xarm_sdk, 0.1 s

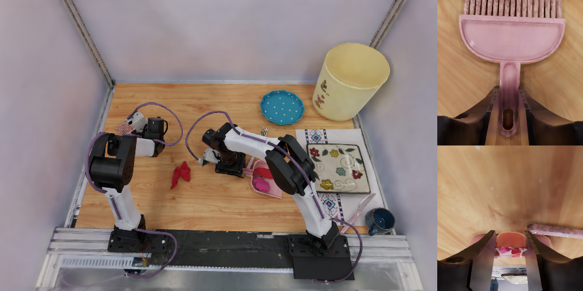R 264 -51 30, -2 -14 -99, 98 -18 0, 34. L 408 353 19, 59 59 -55, 71 -70 1, 22. Camera -166 12 966, 51 3 -86, 2 -100 -2
right.set_servo_cartesian([263.9, -51.1, 29.6, 179.7, 8.2, 79.4])
right.set_gripper_position(318)
left.set_servo_cartesian([407.9, 353.1, 18.9, 179.0, -56.5, 46.4])
left.set_gripper_position(206)

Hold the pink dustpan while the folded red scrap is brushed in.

right.set_servo_cartesian([263.7, -52.4, 28.2, 179.8, 8.4, 79.2])
right.set_gripper_position(313)
left.set_servo_cartesian([401.0, 353.9, 11.9, 181.6, -55.0, 44.2])
left.set_gripper_position(0)
